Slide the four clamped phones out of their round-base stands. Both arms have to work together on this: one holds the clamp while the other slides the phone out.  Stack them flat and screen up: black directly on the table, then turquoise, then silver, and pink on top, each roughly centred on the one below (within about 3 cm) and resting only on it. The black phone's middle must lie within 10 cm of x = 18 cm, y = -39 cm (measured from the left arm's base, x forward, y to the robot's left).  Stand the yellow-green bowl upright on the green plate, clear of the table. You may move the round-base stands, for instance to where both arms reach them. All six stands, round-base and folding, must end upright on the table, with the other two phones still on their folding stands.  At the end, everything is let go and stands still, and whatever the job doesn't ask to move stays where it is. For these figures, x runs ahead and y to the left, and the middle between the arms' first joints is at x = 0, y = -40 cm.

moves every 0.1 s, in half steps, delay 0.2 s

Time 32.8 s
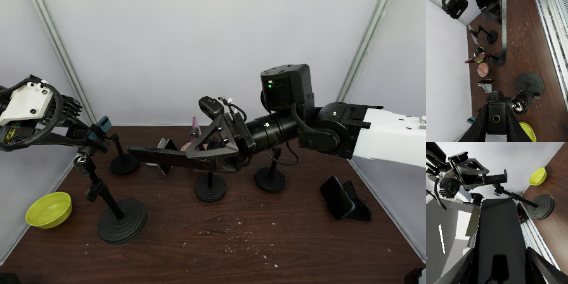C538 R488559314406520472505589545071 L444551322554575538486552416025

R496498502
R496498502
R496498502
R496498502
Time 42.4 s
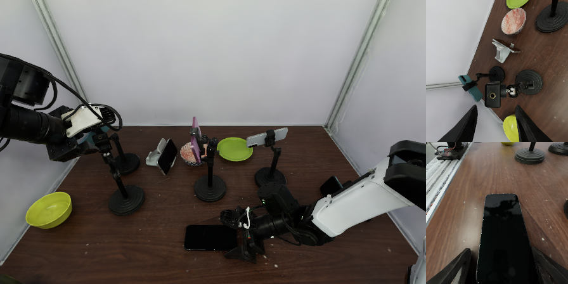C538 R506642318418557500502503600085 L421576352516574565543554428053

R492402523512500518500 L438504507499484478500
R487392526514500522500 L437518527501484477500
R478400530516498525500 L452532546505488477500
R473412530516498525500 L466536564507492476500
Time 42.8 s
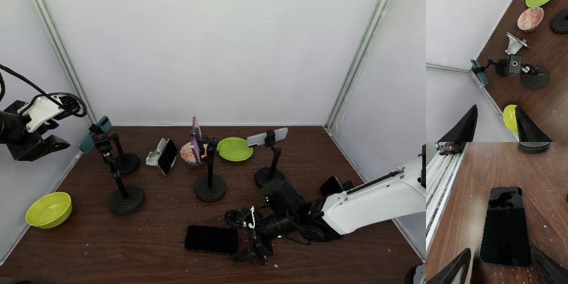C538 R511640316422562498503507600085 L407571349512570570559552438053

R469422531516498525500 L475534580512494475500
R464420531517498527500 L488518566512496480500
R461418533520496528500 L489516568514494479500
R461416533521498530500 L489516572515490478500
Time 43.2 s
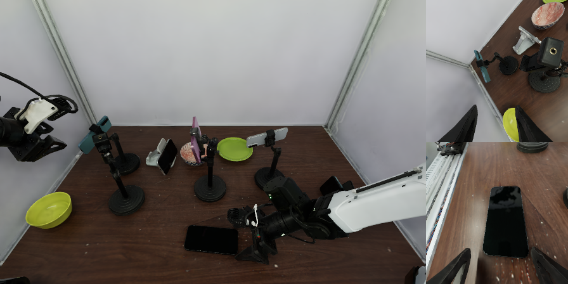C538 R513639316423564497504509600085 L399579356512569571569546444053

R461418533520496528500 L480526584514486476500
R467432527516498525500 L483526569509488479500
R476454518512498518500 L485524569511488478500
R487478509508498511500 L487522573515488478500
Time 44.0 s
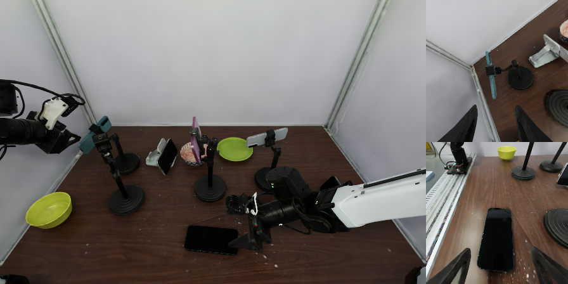C538 R507628320415553501502500600085 L393589375512562577582537457053

R504508498 L506512545514490483500
R504508498 L508518539508490486500
R504508498 L506518533507492487500
R504508498 L508512527506492490500
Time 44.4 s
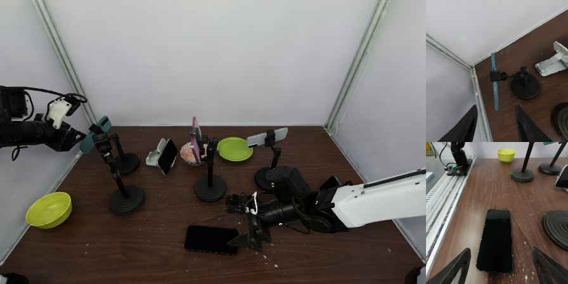C538 R507627320415552501502500600085 L392593382512558581587533463053

R504508498 L506512524506494490500
R504508498 L507514521505494493500
R504508498 L507516521505494493500
R504508498 L506518519503494494500
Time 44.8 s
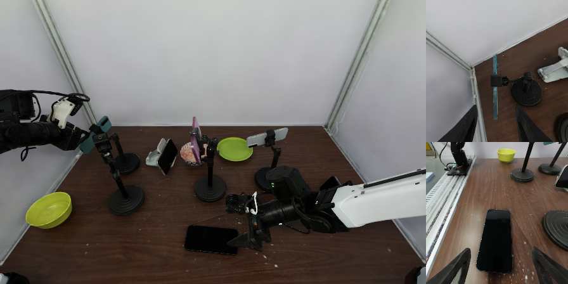C538 R507627320415552501502500600085 L392594385511556582589530467053

R504508498 L506514515503496494500
R504508498 L504508511
R504508498 L504506507
R504506498 L505506504
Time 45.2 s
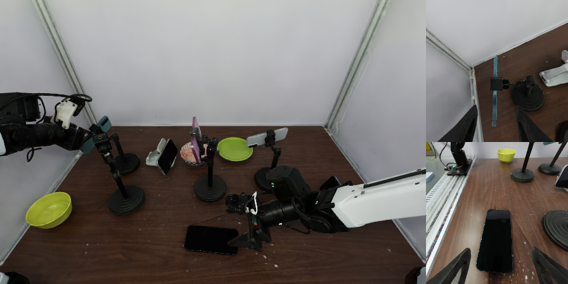C538 R507627320415552501502500600085 L393596387510555583591529470053

R504506498 L505508504
R504506498 L505508504
R502506499 L504508503
R502504499 L503506501
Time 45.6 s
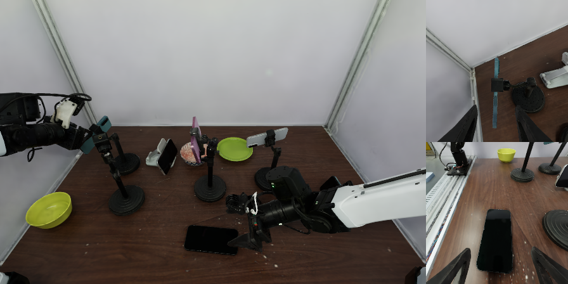C538 R507628320415552501502500600085 L393596388510554584591528471053

hold
hold
hold
hold
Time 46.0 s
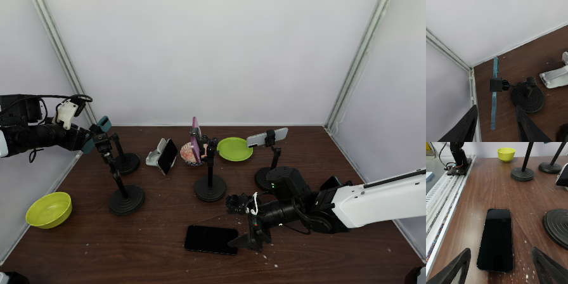C538 R507628320415553501502500600085 L393597388511554584591528471053

hold
hold
L505506527504504500500
L510514556511508499500
L514526576511508499500
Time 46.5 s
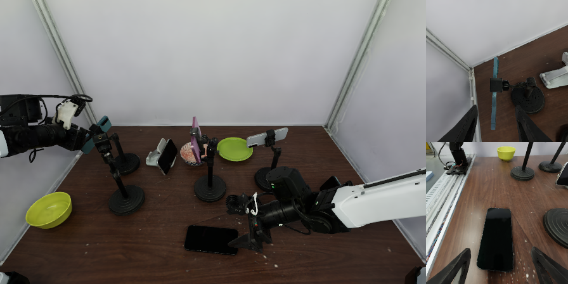C538 R508628320415553501502501600085 L393597388511553584591528471053

L517522586511508499500
L514486568513506500500
L509452550518504499500
L502442529518502499500
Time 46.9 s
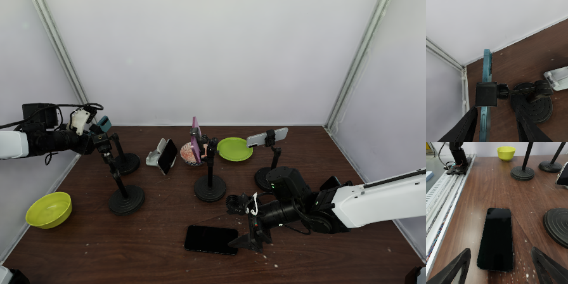C538 R508628320415553501502501600085 L395609396513557581591526467053

L500448521516502500500
L500456516513502500500
L500456516512502500500
L500456516512502500500
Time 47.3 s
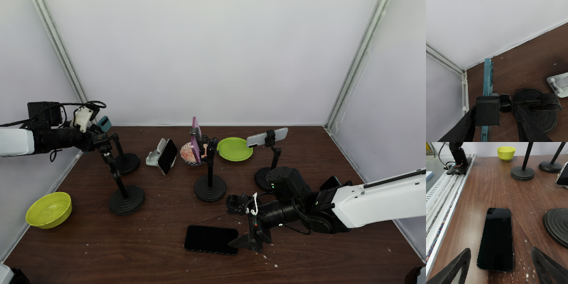C538 R508628320415553501502501600085 L395608399514554583591527468053

L500462513511502499500
L500482504504500500460
L500500496500500500460
L499504494497500499460
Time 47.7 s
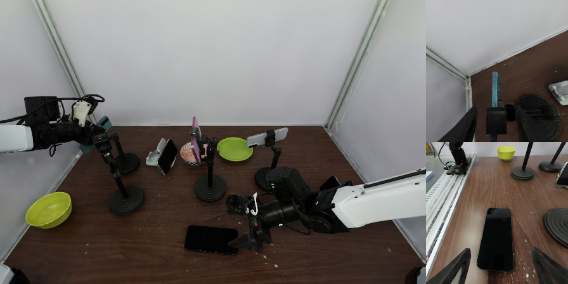C538 R508628320415553501502501600085 L396602402514549586590529468047

L499504494497500499477
L499504494497500499477
L502504495497500499477
R502490504493502499500 L497476504
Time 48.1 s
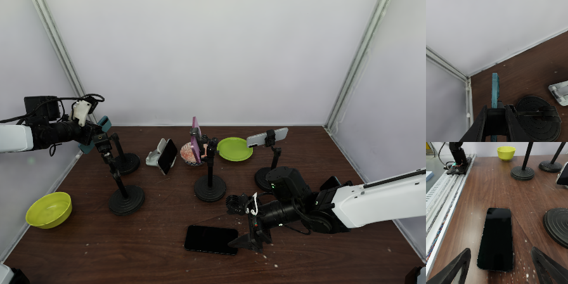C538 R508628320415553501502501600085 L396602402515549586590529468024

R503480505487506500500 L492448514498502501490
R502474508482508501500 L488432520498504501490
R500460513480508504500 L491404525503512501490
R497448515481508506500 L490378533513518502490
R498442513479508507500 L491360539517524502490
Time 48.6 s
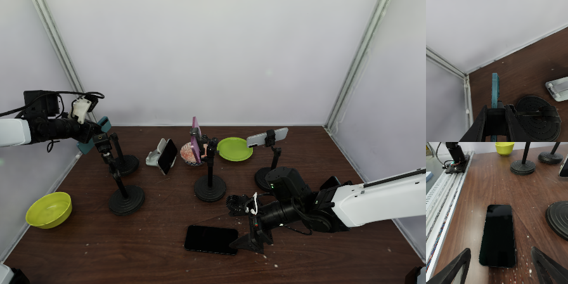C538 R509629320417556500505507600085 L396600401515555582590526466024

R497446506484504509500 L498386533519520501490
R498444505484504509500 L517392523518524499490
R498446505482506510500 L534402513515528499490
R499440507480508509500 L547394511512534498490
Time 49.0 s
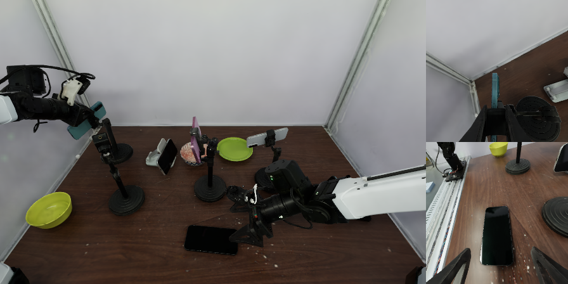C538 R509626322417556499510516598085 L393586404520555581588527461024

R497444506487504509500 L540402515517528498490
R497442506487504509500 L553400510520528498490
R499442507484504509500 L566408500519530497490
R502440508481506508500 L583408494516534496490
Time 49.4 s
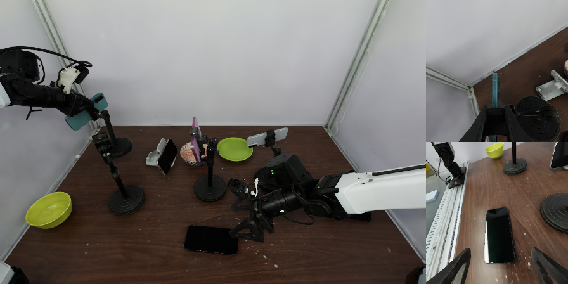C538 R509623323417556498514525596085 L397578405527555579584526452024

R500434509480508509500 L601406489518538495490
R501434506480508509500 L606410486519538494490
R500436504477508508500 L606420481518536495490
R502446504484504509500 L576432486518528495490
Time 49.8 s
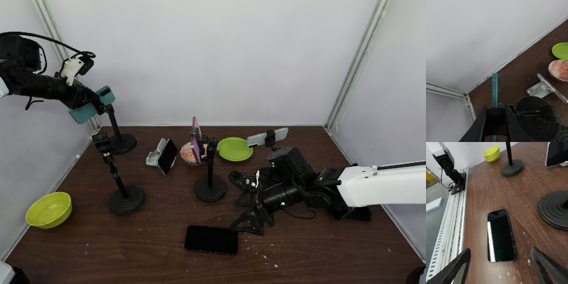C538 R510620324417556497519533592085 L406571402536555575578525443024

R502446504484504509500 L574428478518528495490
R504444503481504508500 L575422471521528493490
R503436505480506509500 L585414460522532495490
R500438504487504509500 L572412465524528494490
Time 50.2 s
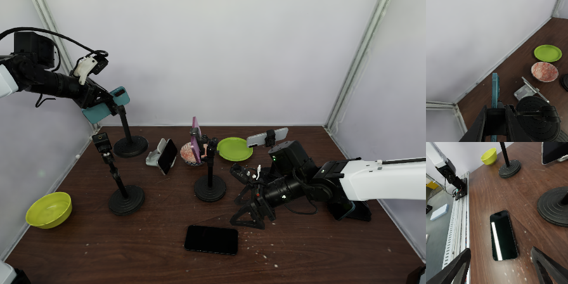C538 R511617325417555495523542588085 L418571399545557569571523434024

R501440502487504509500 L576404452526530493490
R503442501484504509500 L573398442527530490490
R505436504481506508500 L579396432527534492490
R503440505487504509500 L567406443525530491490
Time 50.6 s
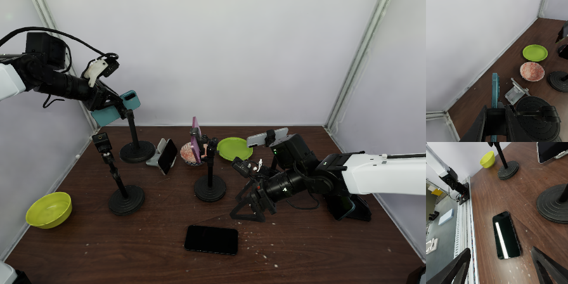C538 R511613326417555494526549583085 L427571395552558563565521427024

R503440501486504508500 L569420435522532490490
R504442500484504509500 L567434431518532490490
R504436503481506508500 L570438423518534490490
R504442503487504509500 L560444435516530491490
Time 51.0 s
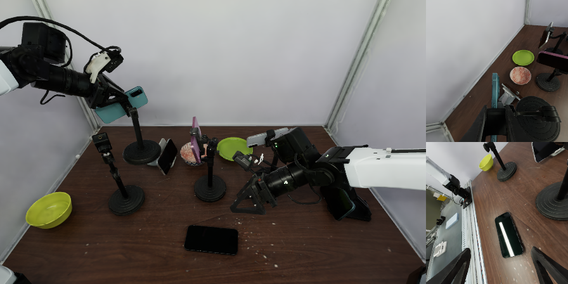C538 R511610327416554493530556577085 L436564387558556559557524421024

R504440500485504510500 L561448428515530490490
R506440499484504509500 L557454426513530491490
R505434502481506508500 L562460414513534491490
R504438503487504509500 L553458430513530491490
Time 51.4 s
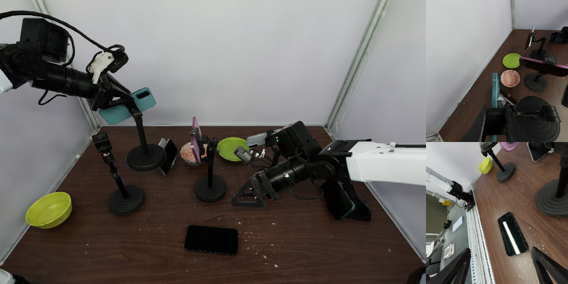C538 R512607328416554491533562571085 L443562379564555553548525416024

R504440500484504509500 L550458425512530489490
R506444499483506507500 L549462423512532489490
R507436501481506508500 L553470410512534489490
R504442500487504509500 L548470424510530490490
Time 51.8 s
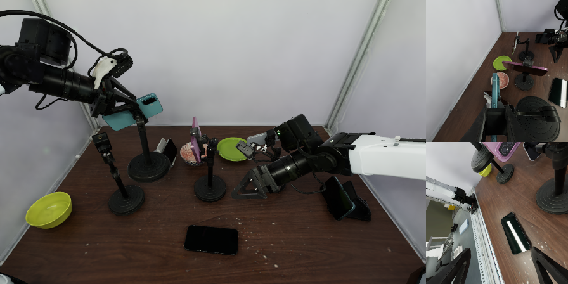C538 R512603330416553490535568564085 L450561369569555546540525412024

R506444499484504509500 L548472421509532488490
R505444497483504507500 L547474422509532488490
R506438499481506508500 L551482413509534488490
R504444500487504509500 L545478428509530488490
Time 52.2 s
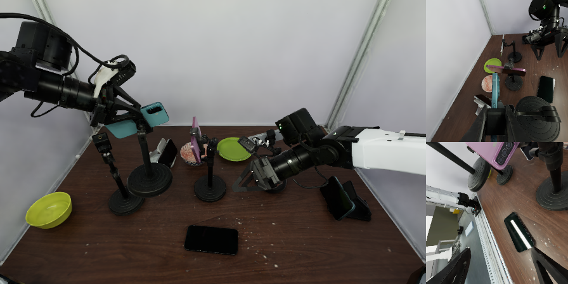C538 R513600331415552490538573557085 L455561358574555539530525408024

R506448499484504509500 L547480427508532486490
R508448498481504508500 L549486428510532485490
R506440499479506507500 L556498419508536486490
R504448498486504508500 L550490437508532486490
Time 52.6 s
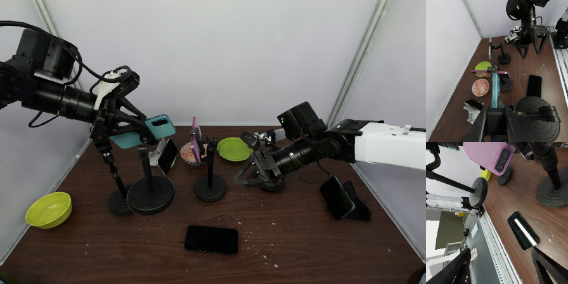C538 R513596332415551489540577549085 L460563348577555530520524405024

R504454495483504507500 L557490451510532485490
R505456497481504506500 L563496461511532483490
R504450500478504505500 L575512457512536484490
R503452501485502506500 L563504466509530484490
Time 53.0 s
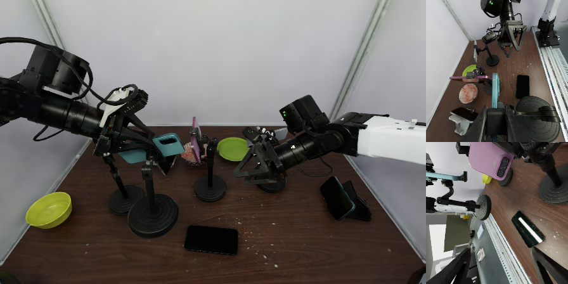C538 R514592332414550488542581541085 L467568338580556520508523403024

R501462497482502505500 L567506477509530484490
R503472496479504503500 L575510491510530481490
R502472499476506502500 L585524497510532481490
R500470500481504503500 L575522496508528485490
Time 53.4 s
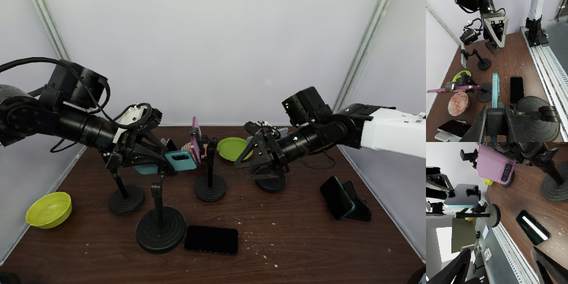C538 R514588333413548488542584534085 L474573332582556511498523403024

R499472498482504505500 L568516495507526483490
R496476497484502504500 L559500495508524482490
R496478497484502504500 L557496496507524480490
R496478497487500505500 L554498495506522481490
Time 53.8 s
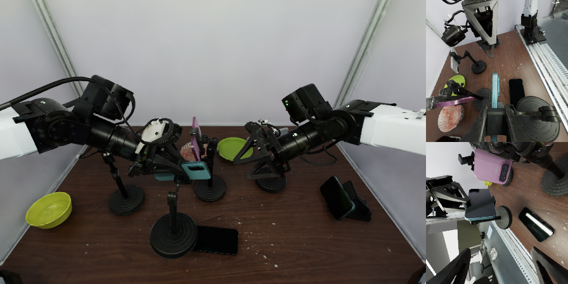C538 R514586333413548487544586525085 L482581333582557505490523403024

R496480497489500506500 L547496495505522484490
R496478497491500505500 L542492493505520484490
R496478497494498506500 L538488491505520484490
R496478497494498506500 L538486491504518482490
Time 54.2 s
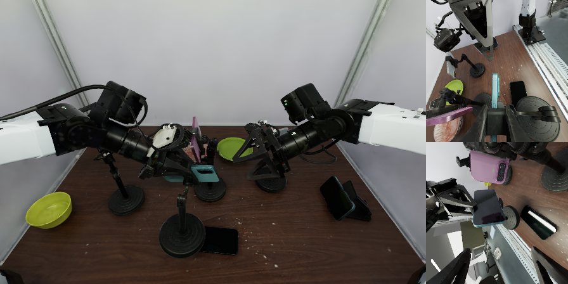C538 R514586333413548486545587519085 L486584333583556502486524404024

R496480497494498506500 L538484491506518481490
R495480496494498506500 L538484491504518482490
R498482496496498505500 L534484491504518482490
R499488498 L529484491502516483490
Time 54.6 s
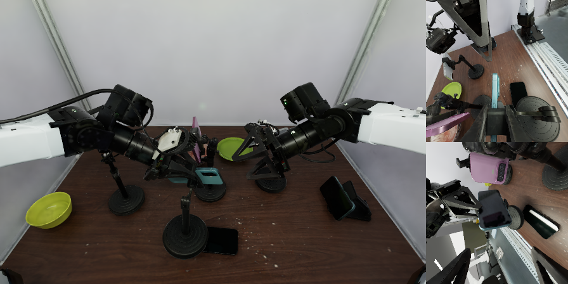C538 R513585333413547486545588517085 L489586333583556500483525405024

R501494497 L525480491502516483490
L524476489502514483490
L522476490503514485490
L522478490503514485490
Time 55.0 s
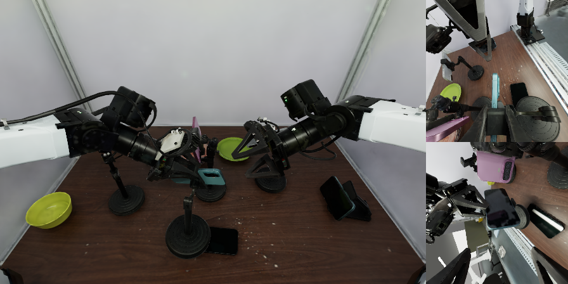C538 R513583333412545484543589516085 L490587334583555499482525405024

L519480489501512486490
L516480491502510487490
L510484493501508490490
L504490495500504496490
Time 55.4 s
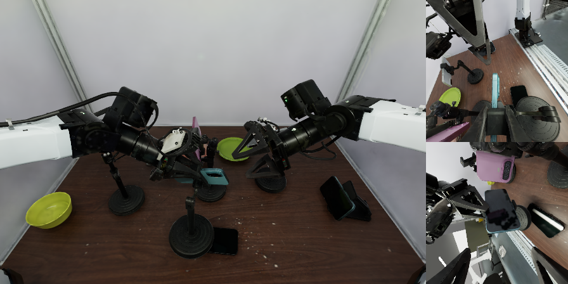C538 R513583333412545484543589515085 L492586333585552496480526406024

L502496499
hold
hold
hold
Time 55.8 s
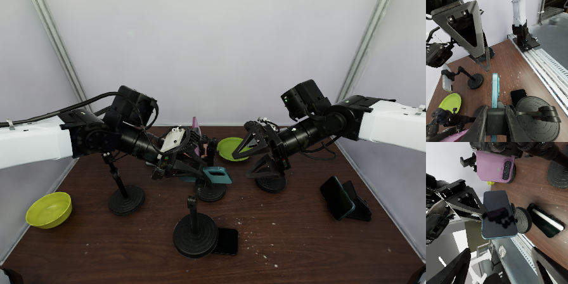C538 R513583333412545484543589515085 L493584332587549494478527406024

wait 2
R490506507502498504500
R481512515502498508500
R458522514501496511500
R439528508503494514500
R422534495502494512500
R412538480502494512500 L499496503
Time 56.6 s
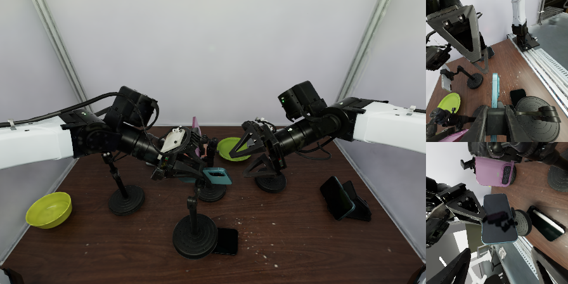C538 R511585335411544484542590515085 L493584332587549493478527406024

R431524483503496510500 L499496503
R459514495504500507500 L499498503
R482504505505504504500
R490506503505502502500
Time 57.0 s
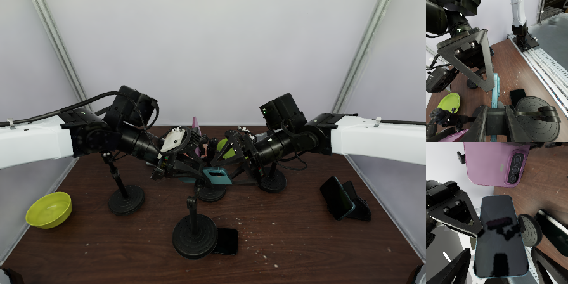C538 R500589333410540480537592516085 L493584332587549493478527406024

R492510502
R494510501
R496510502
R497512499
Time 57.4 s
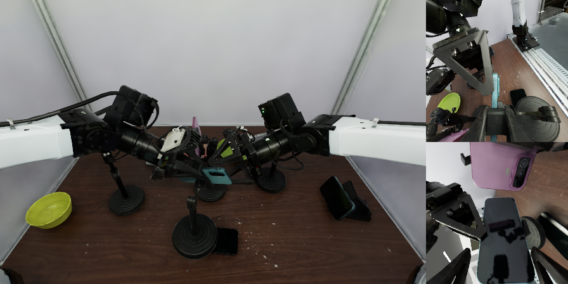C538 R499589333410539481536592516085 L493584332587550494478527406024

R496510497
R498506496
R498502496500500500460
R498500496500500500460
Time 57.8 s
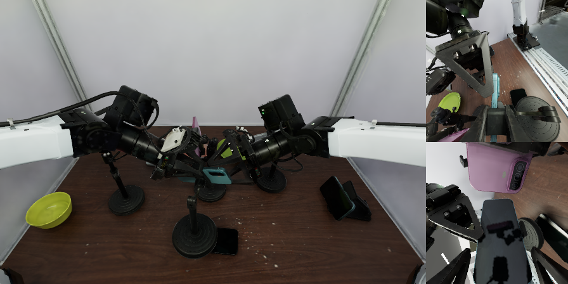C538 R499590334410539483536592517085 L493584332587550494478527406024

R499500498500500500460
R501498497500500500460
R500498496500500500460
R514474479502504495490
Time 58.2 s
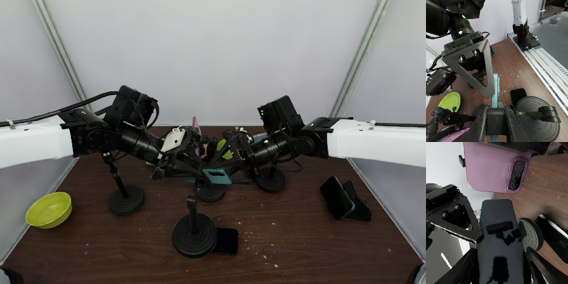C538 R499590334410539483536592517071 L493584332586550494478527406024

R527452462500508488490
R540430444502512483490
R549412430503514480490
R563410427501510486490 L493508508500494504490
R574412428501504493490 L484520520499488510490
